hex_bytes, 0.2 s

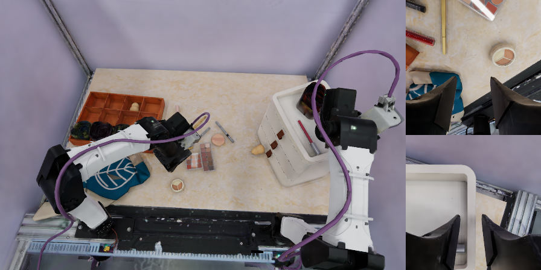R 415 584 304, 79 58 22, 28 -1 -96, 32. L -120 792 331, 16 98 12, 63 0 -78, 48. Camera 894, 1 87 50, 100 -1 0

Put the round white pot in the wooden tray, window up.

800800800800800800A4E7B79378057D27B48A9751
